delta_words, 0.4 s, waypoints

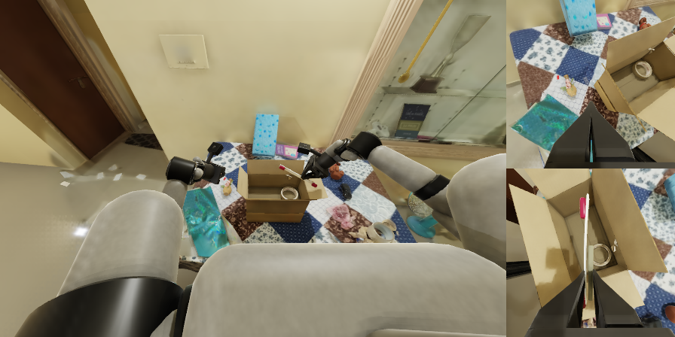R 206 476 420, -52 86 5, 34 15 93, 12. L -124 480 434, 42 73 54, 86 -12 -50, 0. Base. Camera 746, 0 72 70, 100 0 0

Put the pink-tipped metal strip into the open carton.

R left 90 down 34 near 23 ccw 18 tipright 5 close 12 L right 0 tipaway 0 B500500500
